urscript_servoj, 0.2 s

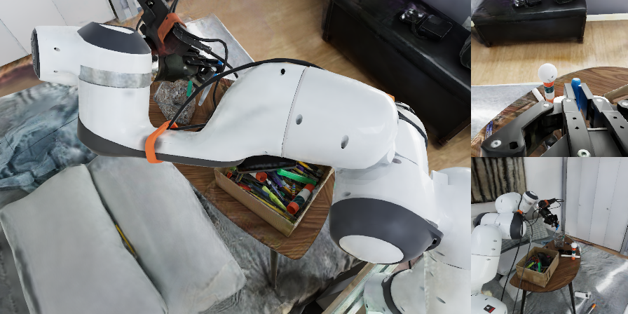R joints 20 34 10 -60 -57 65 -58, 636 62 258, -9 -82 -56, -99 14 -5, 12. Camera 239 341 764, 35 -29 -89, -65 -76 0
servoj([0.3445, 0.5887, 0.1780, -1.0442, -0.9873, 1.1366, -1.0195])
rq_move(219)

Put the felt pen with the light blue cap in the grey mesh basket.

servoj([0.3652, 0.6267, 0.1608, -0.9835, -1.0945, 1.2127, -1.1233])
rq_move(255)
